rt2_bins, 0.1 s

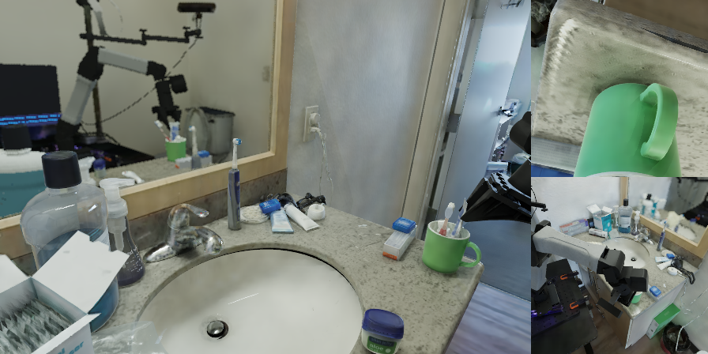R 387 -261 130, 38 9 -92, -38 92 -7, 32. Camera 244 434 396, 68 -65 -34, -68 -73 4

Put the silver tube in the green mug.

0 128 128 126 128 128 128 163
